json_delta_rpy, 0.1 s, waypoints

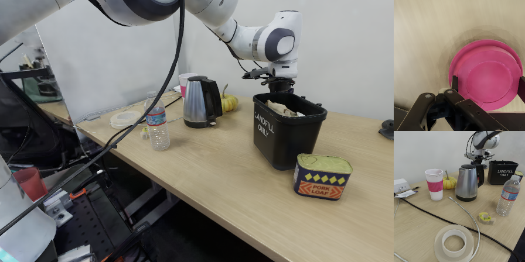R 790 -87 36, 5 2 -100, 98 -17 5, 73. Camera 121 -400 356, 57 67 -47, 74 -67 -6

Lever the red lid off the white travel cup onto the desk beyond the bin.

{"arm": {"position": {"x": 5.5, "y": -3.5, "z": -10.9}, "rotation": {"roll": -1.0, "pitch": -0.9, "yaw": -0.3}, "grip": 0.37}}
